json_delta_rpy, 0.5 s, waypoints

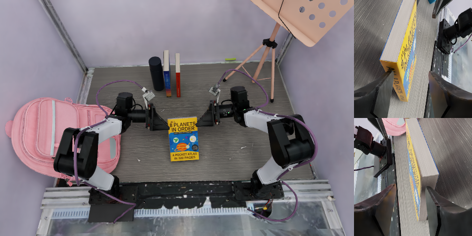R 267 -71 150, 4 98 -19, 68 -17 -72, 42. L 260 73 152, 7 -97 -22, -68 -21 70, 45. Camera -188 6 964, 51 2 -86, -2 -100 -4

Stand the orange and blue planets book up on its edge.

{"right": {"position": {"x": -87.5, "y": -4.7, "z": 30.2}, "rotation": {"roll": -0.3, "pitch": -33.0, "yaw": 8.5}, "grip": 0.50}, "left": {"position": {"x": -85.5, "y": -0.9, "z": 28.1}, "rotation": {"roll": 4.7, "pitch": -31.3, "yaw": -10.4}, "grip": 0.51}}
